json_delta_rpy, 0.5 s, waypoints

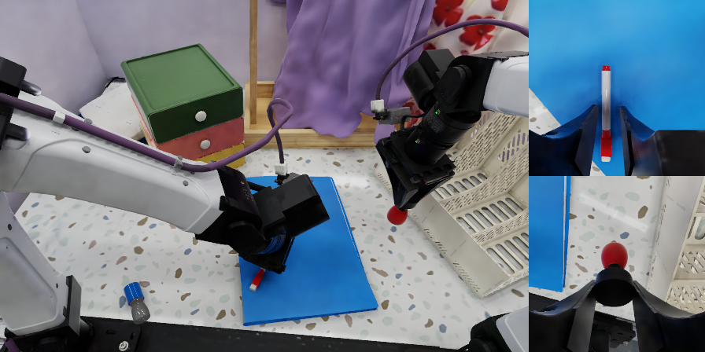R 266 -227 116, 18 9 -98, 43 -90 -1, 39. L 169 11 38, 49 -18 -85, -35 -94 0, 25. Camera -111 8 568, 66 4 -75, 8 -100 2

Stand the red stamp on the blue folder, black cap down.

{"right": {"position": {"x": -1.1, "y": 65.1, "z": 58.6}, "rotation": {"roll": 25.4, "pitch": -2.5, "yaw": -18.2}, "grip": 0.32}, "left": {"position": {"x": -5.8, "y": -16.6, "z": 67.1}, "rotation": {"roll": -15.3, "pitch": 6.8, "yaw": -2.8}, "grip": 0.30}}
